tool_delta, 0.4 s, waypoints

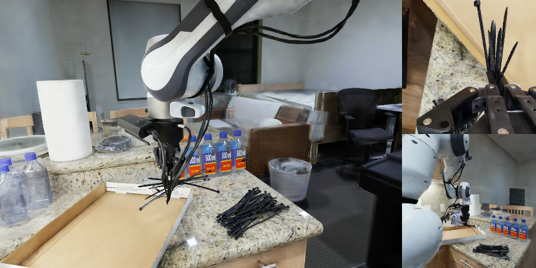R -85 272 578, -2 100 -1, -59 -1 81, 8. Camera 422, -1 24 97, 100 2 0

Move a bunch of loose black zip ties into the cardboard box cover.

R566534510500498503492
